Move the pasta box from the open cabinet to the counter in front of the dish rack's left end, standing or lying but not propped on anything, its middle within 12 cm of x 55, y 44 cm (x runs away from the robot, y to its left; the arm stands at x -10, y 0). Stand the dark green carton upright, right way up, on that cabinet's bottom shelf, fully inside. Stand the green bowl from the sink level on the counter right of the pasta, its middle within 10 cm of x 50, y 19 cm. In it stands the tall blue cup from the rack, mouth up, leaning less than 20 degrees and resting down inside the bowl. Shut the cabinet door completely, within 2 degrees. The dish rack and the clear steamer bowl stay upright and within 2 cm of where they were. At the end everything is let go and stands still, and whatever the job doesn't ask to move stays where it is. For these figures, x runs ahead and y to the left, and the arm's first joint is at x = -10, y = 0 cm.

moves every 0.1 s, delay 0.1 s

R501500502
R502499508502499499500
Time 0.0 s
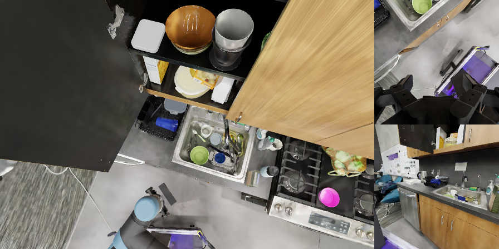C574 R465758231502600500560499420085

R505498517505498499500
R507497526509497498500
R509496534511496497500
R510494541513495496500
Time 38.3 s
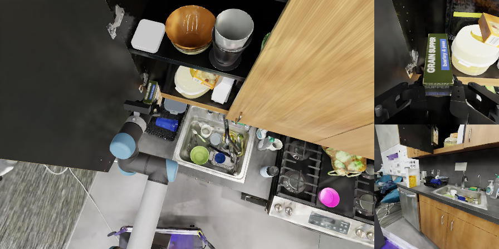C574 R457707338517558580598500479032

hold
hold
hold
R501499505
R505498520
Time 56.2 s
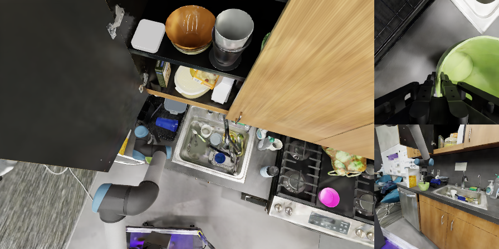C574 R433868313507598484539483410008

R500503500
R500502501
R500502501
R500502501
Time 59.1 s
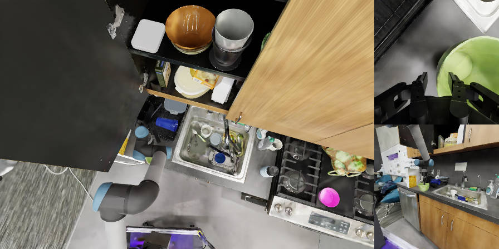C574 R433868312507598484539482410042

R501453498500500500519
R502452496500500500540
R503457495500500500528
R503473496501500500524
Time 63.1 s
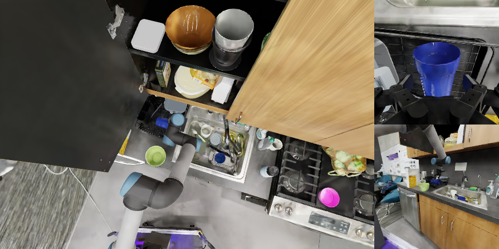C574 R465857353476596517473510404085

R496513504
R497513504
R496513503
R496513504
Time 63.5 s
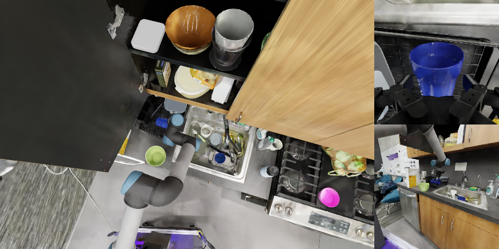C574 R463862354476596517473510404085

R496512504
R497512504
R497511503
R498507502500499500460
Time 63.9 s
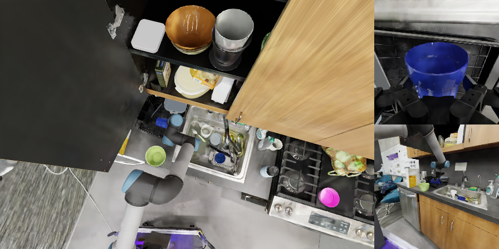C574 R462866355476596517473510404085

R499502502500499500460
R499499502500500500460
R499500501500500500460
R499500501500500500460
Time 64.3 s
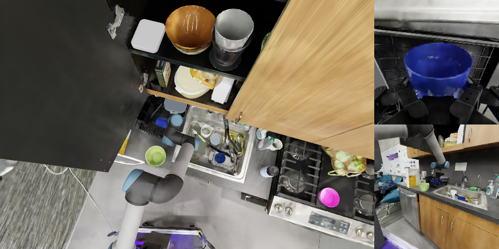C574 R462867355476596517473510404077

R500500500500500500460
hold
hold
hold
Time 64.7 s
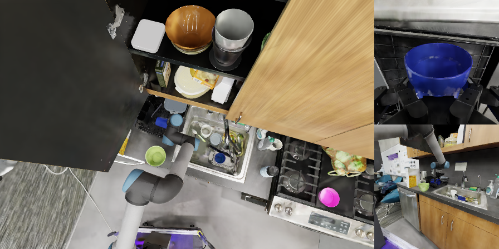C574 R462867355476596517473510404077

hold
R500489500
R500479500
R500469500
R500466501
R500475501
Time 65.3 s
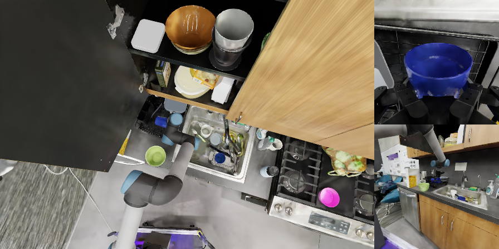C574 R462859355476596516473510404077

R500487501
R500495501
R500495501
R500496501
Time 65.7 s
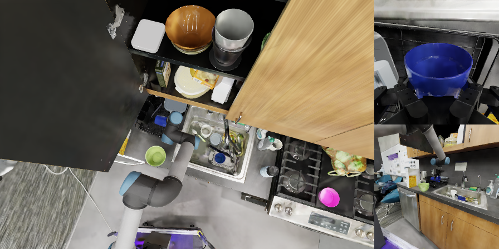C574 R462856355476596516473510404077

R500497500
hold
hold
hold
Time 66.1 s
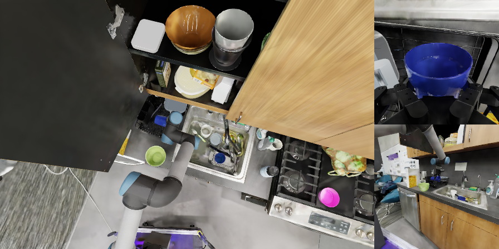C574 R462856355476596517473510404077

hold
R498493496500496499490
R496486491499493498490
R493474481497487497490
R491466475495484495490
R489460471495480494490
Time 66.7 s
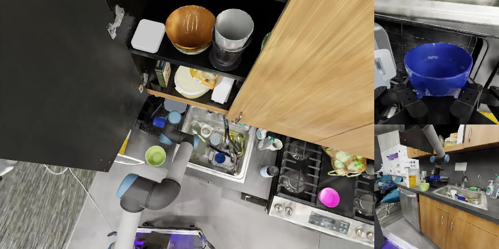C574 R460848350478597510487508401077

R489459470495480494490
R490460470496480494490
R491461470496480493490
R495470474501482489490
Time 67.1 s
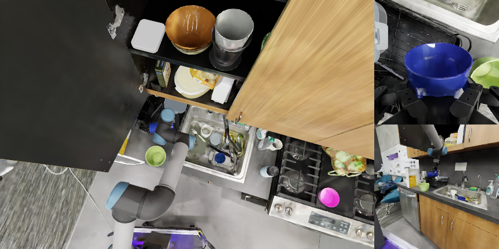C574 R456833339485599501512502401077

R499477476505484487490
R503484479509486486490
R504485481509486486490
R504487482509487486490
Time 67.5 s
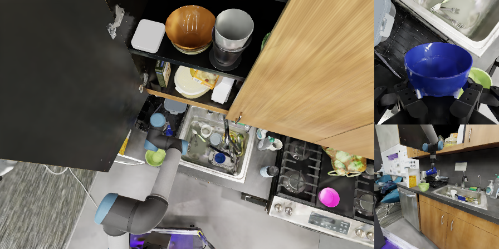C574 R456826331501600507532507405077

R504486482509487486490
R504486482510487486490
R504486482510486485490
R503486482510486485490
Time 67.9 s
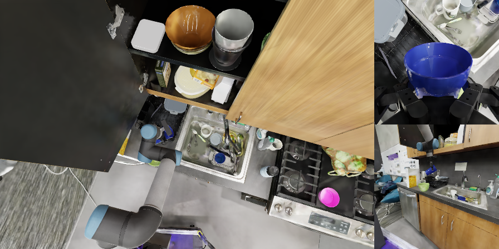C574 R458820325517596521549511413077

R503486482509487485490
R503486481509487486490
R504486482509487486490
R504486482510486486490
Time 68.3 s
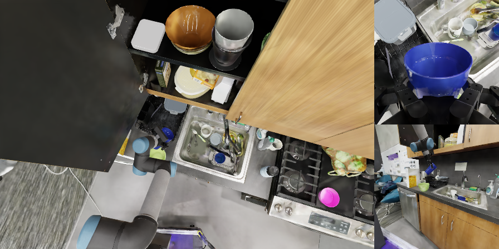C574 R459815318529588536565510424077

R504486482510487486490
R502486482510487486490
R501485482509487486490
R497484484511486486490
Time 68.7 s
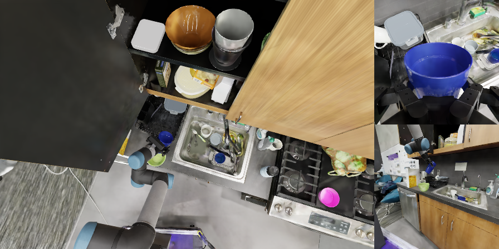C574 R460809312537577553578506437077

R494482484512487487490
R487481485513487488490
R482480486513487490490
R475479488514487491490
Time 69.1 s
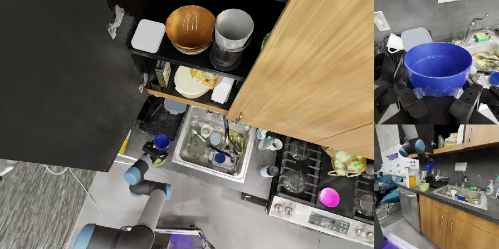C574 R456802306537561570588502452077

R472478489515487492490
R470479490515487493490
R470480490514487493490
R476485493511490495490
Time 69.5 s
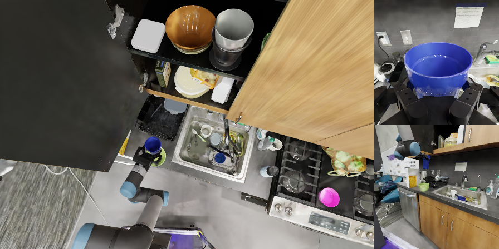C574 R446792302529542586594502467077

R481490494508493496490
R491498497504497498490
R496502498
R500504500
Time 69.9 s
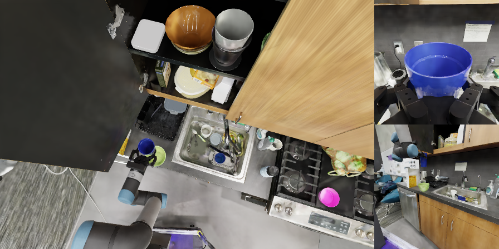C574 R441789301526533591596500473077

R500504501
R500504501
R500503501
hold
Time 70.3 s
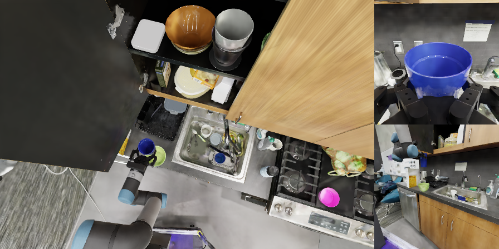C574 R441789301525534591596500473077

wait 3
R500505502
R501516506
R501532512
R502549516
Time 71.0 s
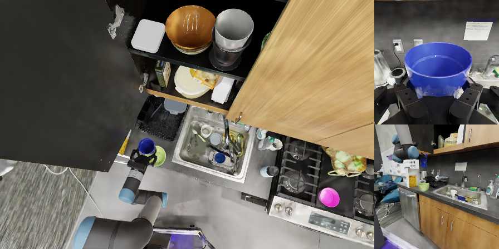C574 R441795303525534591596500473077

R502564517
R502576513
R501584507
R501589500
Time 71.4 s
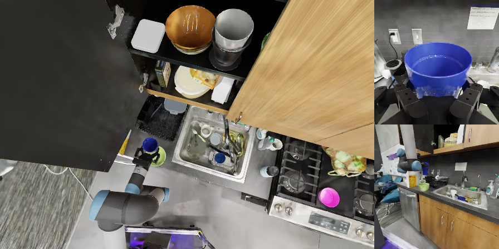C574 R441821308525534591596500473077

R500588492
R499581486
R498570482
R499554483
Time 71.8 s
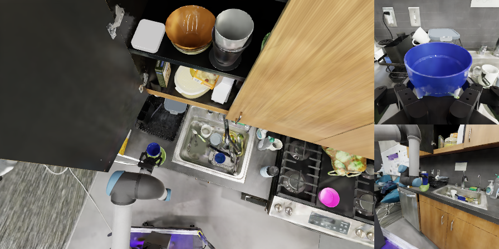C574 R441851304525534591596500473077

R499534488
R500514494
R500503499
hold
